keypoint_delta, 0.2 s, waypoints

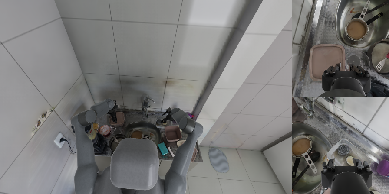R 222 1157 750, -24 92 31, 79 0 61, 66. L -283 1134 724, 13 99 3, 16 0 -99, 30. Camera 1400, 2 72 69, 100 -3 0

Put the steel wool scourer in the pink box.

R495500508497500497503499504 L500500500499500505500500496
